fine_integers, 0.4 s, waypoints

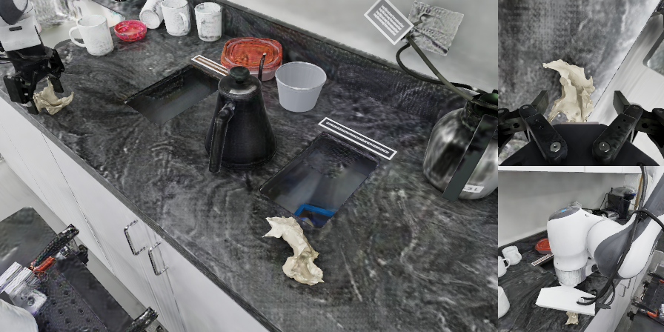R 338 402 30, -3 -1 -100, -89 -46 4, 88. Camera 117 -432 557, 52 47 -72, 67 -74 0
33774,40209,3006,26576,-16261,-391,8818

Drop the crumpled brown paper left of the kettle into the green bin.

34374,40622,2629,26699,-16495,-80,8840
